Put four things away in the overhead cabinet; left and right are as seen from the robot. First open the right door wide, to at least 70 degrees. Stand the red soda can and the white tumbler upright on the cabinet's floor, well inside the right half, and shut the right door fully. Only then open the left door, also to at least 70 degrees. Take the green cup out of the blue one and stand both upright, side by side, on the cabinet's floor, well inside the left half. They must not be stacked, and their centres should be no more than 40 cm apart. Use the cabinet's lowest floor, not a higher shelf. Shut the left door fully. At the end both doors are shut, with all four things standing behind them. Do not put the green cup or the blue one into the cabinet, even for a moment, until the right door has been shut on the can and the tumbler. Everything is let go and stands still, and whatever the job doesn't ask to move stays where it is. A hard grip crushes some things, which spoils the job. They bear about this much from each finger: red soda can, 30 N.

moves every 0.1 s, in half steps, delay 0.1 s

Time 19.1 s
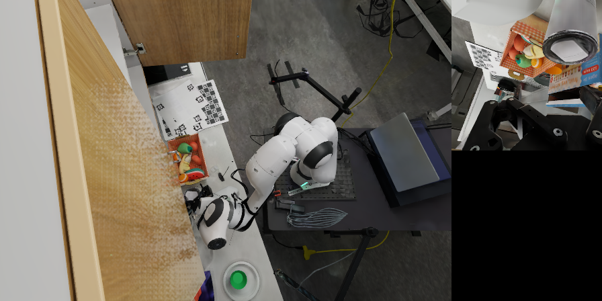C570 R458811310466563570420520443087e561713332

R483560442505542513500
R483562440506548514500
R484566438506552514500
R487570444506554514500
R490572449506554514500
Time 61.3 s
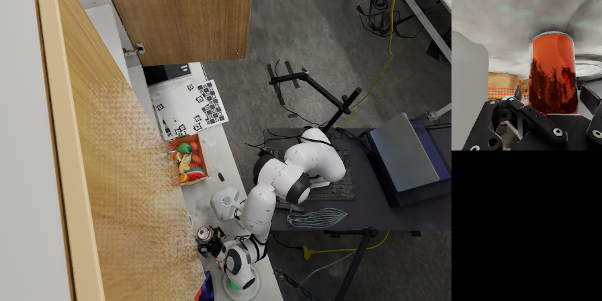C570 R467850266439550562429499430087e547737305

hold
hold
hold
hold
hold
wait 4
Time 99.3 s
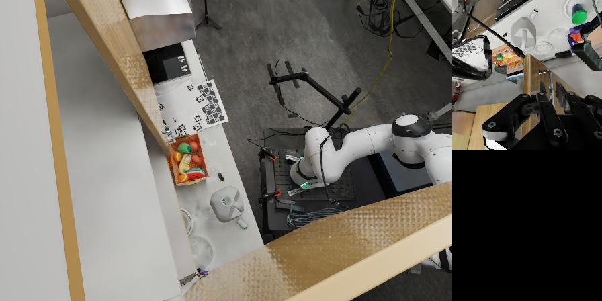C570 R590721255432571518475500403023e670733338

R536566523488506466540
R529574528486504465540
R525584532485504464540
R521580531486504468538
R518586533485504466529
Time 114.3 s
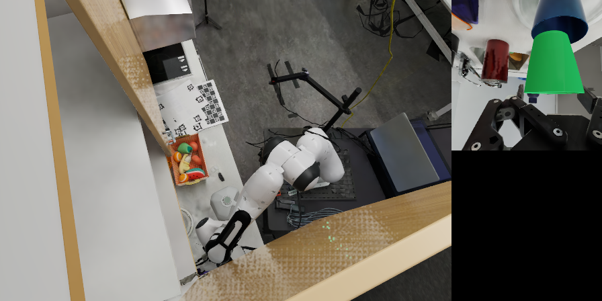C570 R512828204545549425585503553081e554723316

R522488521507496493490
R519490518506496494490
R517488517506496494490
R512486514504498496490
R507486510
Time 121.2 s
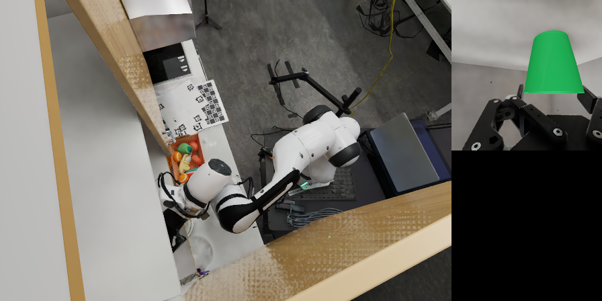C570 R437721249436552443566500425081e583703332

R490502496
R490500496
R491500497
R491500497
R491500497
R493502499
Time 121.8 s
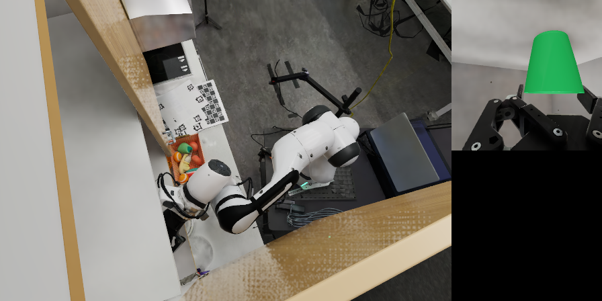C570 R436721248435551443566500425081e583703332

R494502500
hold
hold
hold
hold
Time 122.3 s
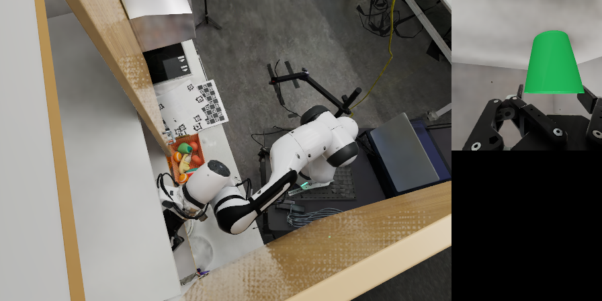C570 R435722248435550443566499424081e582703333

hold
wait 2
R501500501501500501514
R501500501501500501506
R501500501500500500506
hold
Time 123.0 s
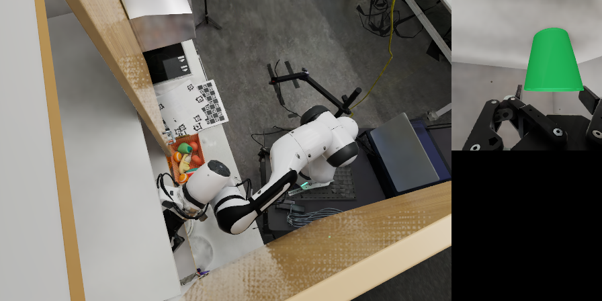C570 R435722248435549443566499425086e582703333

hold
hold
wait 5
R522496518
R542490534
R562486554
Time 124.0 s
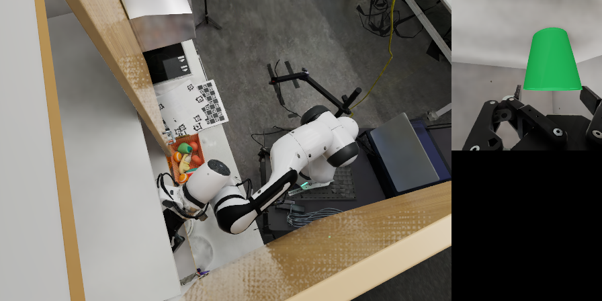C570 R436721248435549442566498425087e583703332

R578486566506502500500
R591496567508500497500
R598504563508498497500
R602526547507492496500
R604542530507486496500
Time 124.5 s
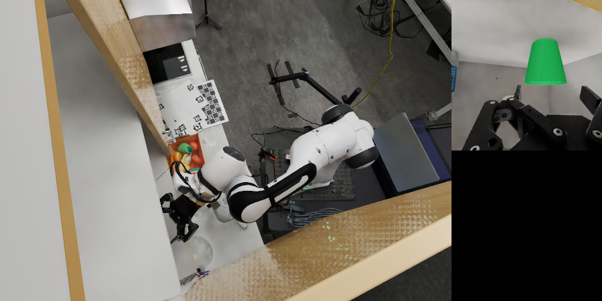C570 R447718257435548441567499425087e598701331

R602550517507482496500
R599558506506480497500
R595562499506478497500
R595564493506476497500
R573548495506480497500
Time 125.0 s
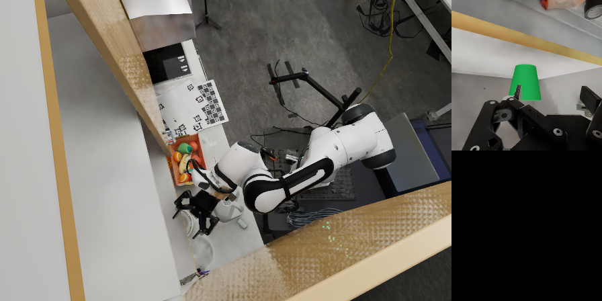C570 R463727260441550436574501433087e613701331

R569550491504478498500
R569556485503476497500
R573566481503472497500
R559550484501478499500
R555554480501476499500
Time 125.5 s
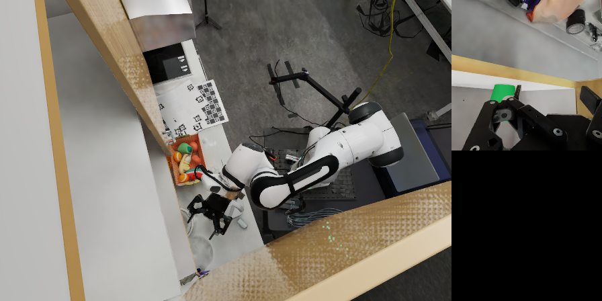C570 R474738258450552431582502443087e619701333

R552560475501472499500
R554572469501468499500
R542554476501476499500
R536558471500474497500
R532564464500470497500
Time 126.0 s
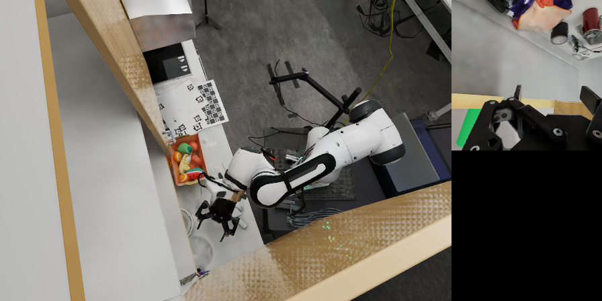C570 R482750255460553425589503454087e620701334

R530576457500466497500
R519562463500474497500
R514566459500472497500
R516568454500470497500
R518578449500466497500
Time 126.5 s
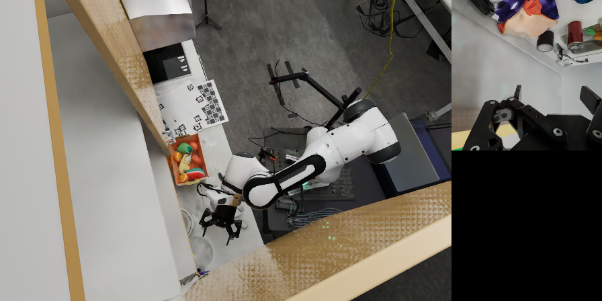C570 R487763250471554421595504468087e615700335

R513560457500472497500
R510564454500470497500
R509564450500468497500
R508570442500464497500
R501554449499472499500
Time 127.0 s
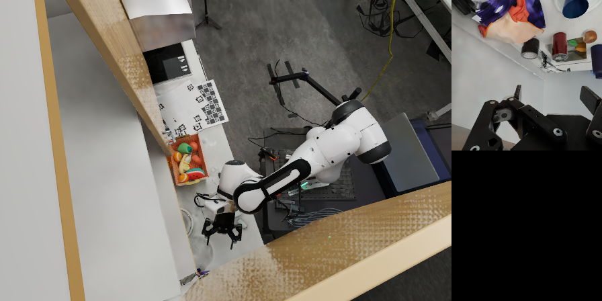C570 R491776244485556419599505485087e605700334

R500558448500470497500
R503564445501466499500
R507574440501462499500
R504560449503470497500
R503566448503468497500
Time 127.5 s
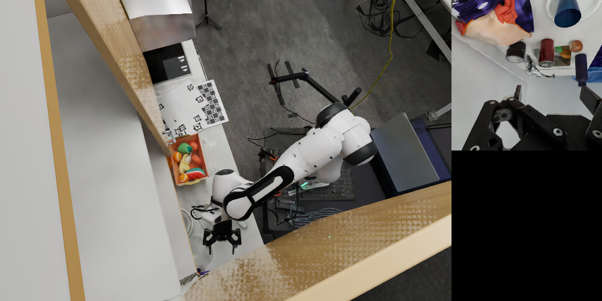C570 R493789238498557418600505501087e593701333

R506570445504466498500
R510580440504462498500
R504564449503470497500
R504568449503470497500
R507574449501468499500
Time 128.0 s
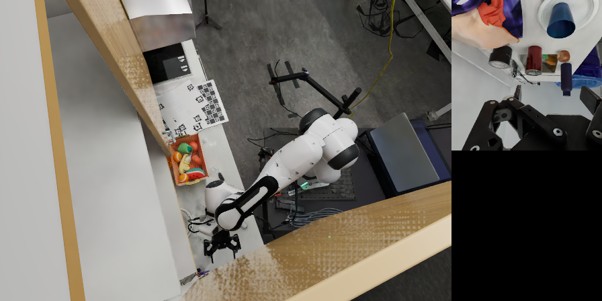C570 R495801231511559420598505517087e580704330

R510584446504464498500
R509568453503470497500
R509572456503470497500
R510578457501470496500
R516588457501468496500
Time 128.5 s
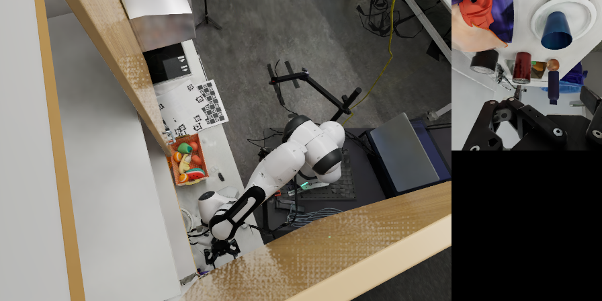C570 R498814226523560424594506533087e568710327

R512572461501474496500
R515578467503478494500
R515576473503480494500
R516574477503480494500
R516570480503482494500
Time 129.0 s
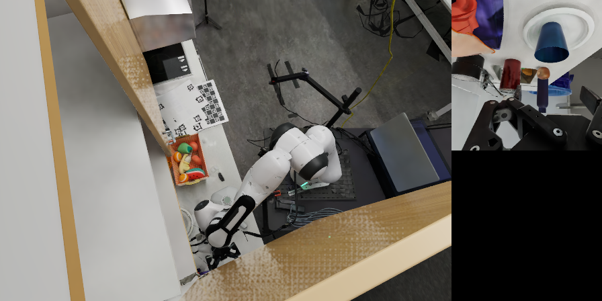C570 R501827222532561427590504543087e559716324

R511552483503486494500
R509546484501488496500
R508540486501490496500
R510538487501490496500
R510536487503492497500
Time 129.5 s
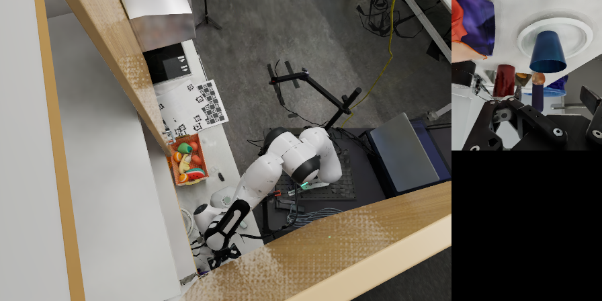C570 R503835221537560429588502547087e554720322

R508534486503492497500
R507532487503492497500
R507534487503492497500
R507534487503492497500
R505530489504494498500
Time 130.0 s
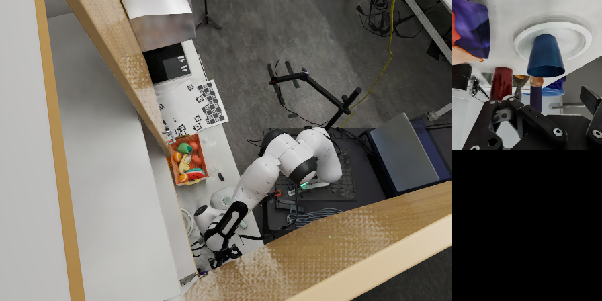C570 R504838220538559429588501548087e552722322

R503524489504494498500
R500520489503494500500
R498518490503494500500
R498518490503494500500
R500518492503494500500
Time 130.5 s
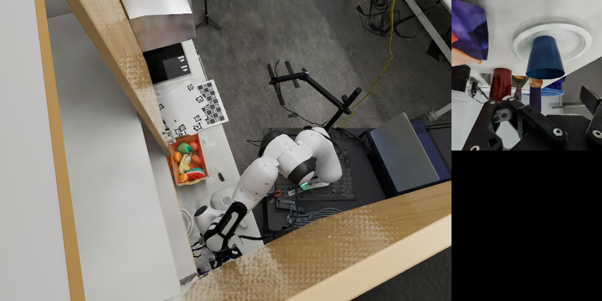C570 R505839220539559429587500548087e551723321

R500516492
R500512494
R500506497
hold
R500496503
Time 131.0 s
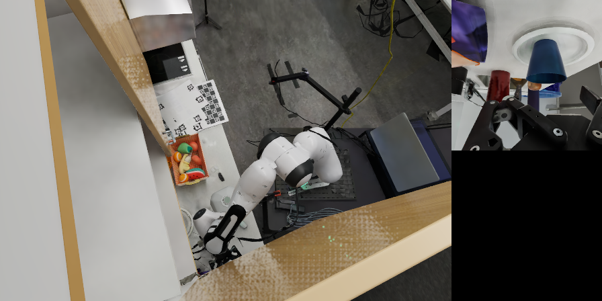C570 R505842219541560431586500551087e549725320

R500494503
R503494503
R504496501
R506496503
R504496501
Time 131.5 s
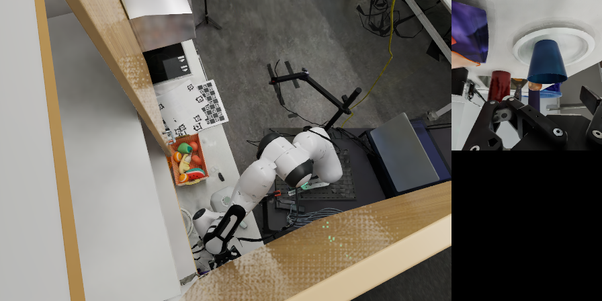C570 R504842219541560431586500550087e549725320

R503496503
R503496503
R503496503
R503496503
R502498504
R502498504
R502498504
R503498503
hold
R503500503
R503500503
R503502503
hold
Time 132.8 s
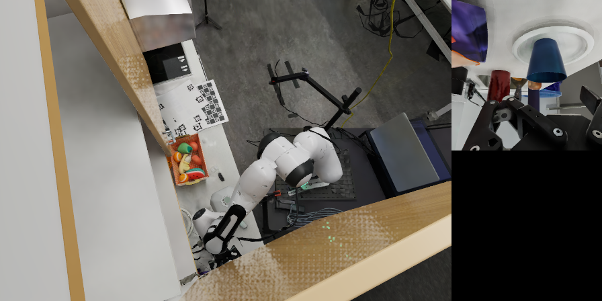C570 R505841219541559431586500551087e550725320

hold
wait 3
R505524489
R512548478
R518560467
R517570456
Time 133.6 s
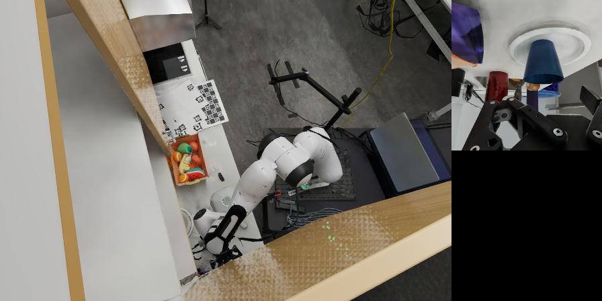C570 R507843219542560432586498551087e549725319

R513566449
R507556446496504504500
R500542448496504504500
R493532449493504504500
R489528454493504504500
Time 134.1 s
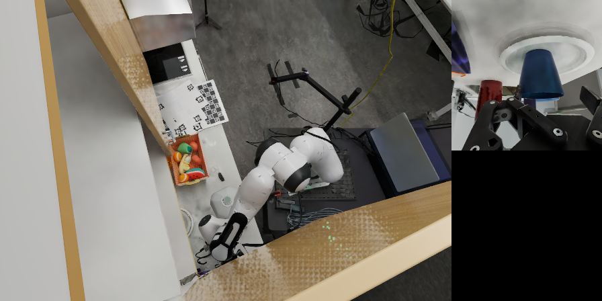C570 R512851215543561433586496552087e548729316

R489526456493504504500
R488526461493504504500
R488524461493504504500
R486522462493504504500
R486522465493504504500
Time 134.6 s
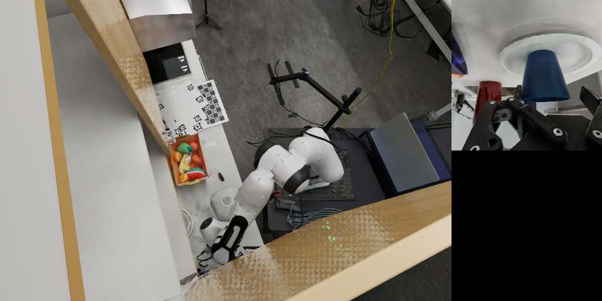C570 R513853212543561433586496552087e547730314

R485520466493504504500
R485520469493504504500
R484518471493504504500
R484518471493504504500
R482518472493504504460
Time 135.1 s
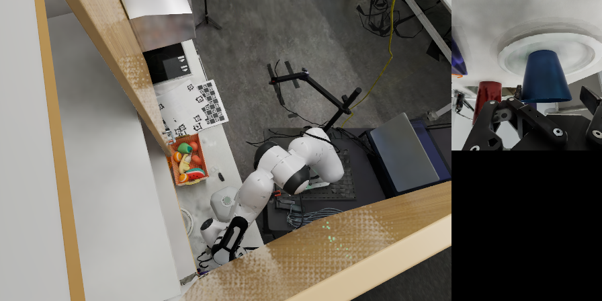C570 R514853211543561433586496551087e547731314

R484518474493504504460
R487516476494502503460
R491512483497502503460
R494514492499502501460
R497514500501500501460
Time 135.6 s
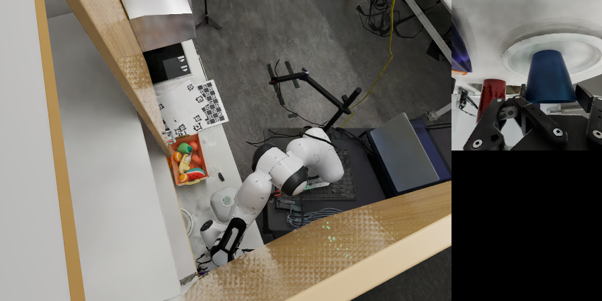C570 R512854207541559431587499550076e546733313

R499514504
R499512504
R500514506
R500514506
R500492508
R500472508
R496442516
R495414523
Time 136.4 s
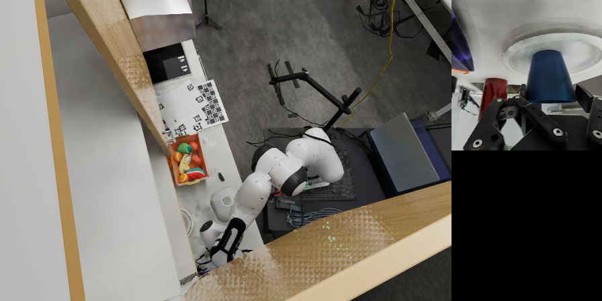C570 R511853206540559430587500550076e545733313

R499420524
R508436527
R516458529504498496490
R522476532506498494490
R524482533507498493490
